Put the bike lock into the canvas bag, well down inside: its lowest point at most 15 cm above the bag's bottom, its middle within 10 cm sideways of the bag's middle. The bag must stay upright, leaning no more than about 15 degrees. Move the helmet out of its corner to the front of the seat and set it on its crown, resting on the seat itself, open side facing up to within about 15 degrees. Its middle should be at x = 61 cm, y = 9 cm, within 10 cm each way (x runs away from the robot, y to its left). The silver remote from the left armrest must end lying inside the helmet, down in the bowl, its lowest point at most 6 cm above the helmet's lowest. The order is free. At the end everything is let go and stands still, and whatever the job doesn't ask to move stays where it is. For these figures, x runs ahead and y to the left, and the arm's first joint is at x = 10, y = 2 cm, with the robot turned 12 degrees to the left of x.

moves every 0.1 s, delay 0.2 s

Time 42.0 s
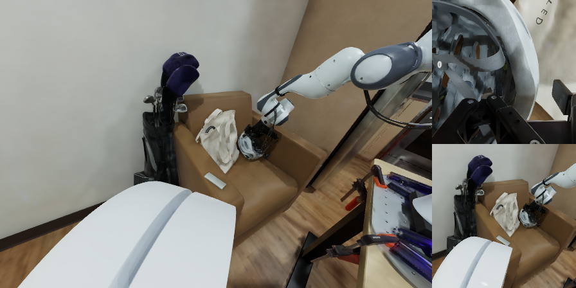C536 R565637460452586518413455481060e623507366

R492512506
R494510505
R495508505
R496505504
R497504503
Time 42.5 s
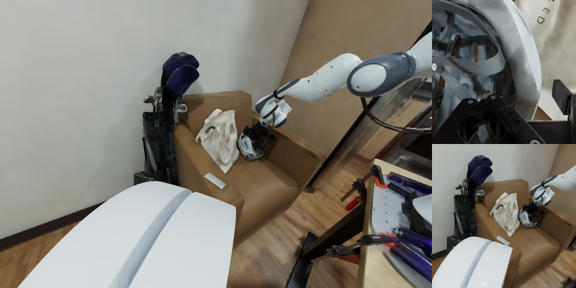C536 R563639461452586518413455481060e623512366

R498503503
R498503502
R498503502
R499502501
R499502501
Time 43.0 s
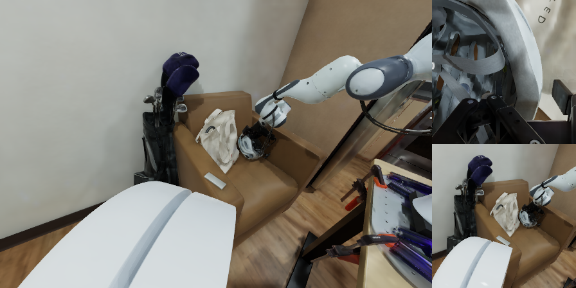C536 R562640462452586517413455480060e623514365

hold
hold
hold
hold
hold
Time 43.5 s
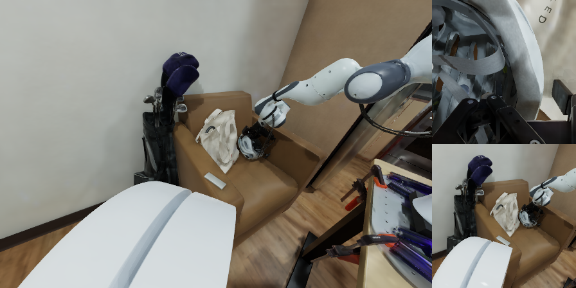C536 R562641462453586517412456481060e623516365

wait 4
R501499499500500500460
R501499499500500500460
R501499499500500500460
R501499499500500500460
R501499499500500500463
